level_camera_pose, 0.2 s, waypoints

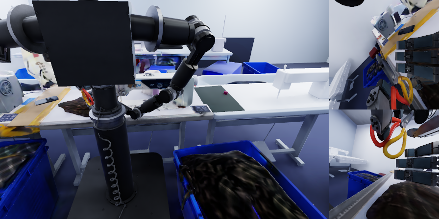R -469 495 992, -60 3 -80, 69 -48 -54, 35, tips -107 -56 138, -126 -132 128, -81 -125 126, -52 -136 120. L -510 411 1000, -68 32 -66, -52 43 74, 43, tips -110 63 133, -109 113 132, -84 131 132, -62 152 126. Camera 621, 0 49 87, 100 0 0
R383624498440503420569452446035t500500500i500500500m500500500r500500500 L372603500432532434448543574043t500500500i500500500m500500500r500500500

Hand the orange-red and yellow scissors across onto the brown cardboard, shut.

R383624498440503420569452446033t499500500 L372603500434524429443546568036t500502499i505494498m504494498r504494498
